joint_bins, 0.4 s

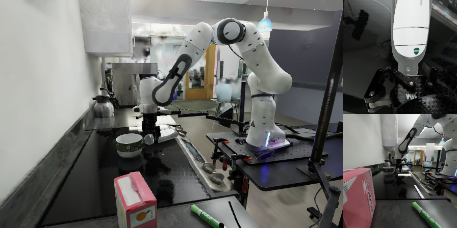R joints -4 32 -8 -115 8 146 -44, 579 -132 14, -3 -1 -100, -44 90 1, 88. Camera 669 810 418, -20 -95 -25, -98 21 0

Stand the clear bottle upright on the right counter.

129 128 127 128 127 128 129 126
